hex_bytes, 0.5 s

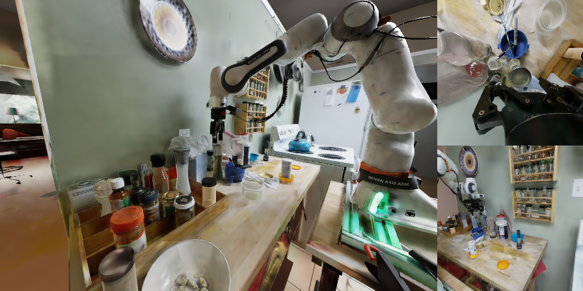R -2 120 695, -1 100 -1, -32 -1 -95, 88. Camera 316, 0 19 98, 100 -1 0

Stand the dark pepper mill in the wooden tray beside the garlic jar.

8047FC8A8800800800745
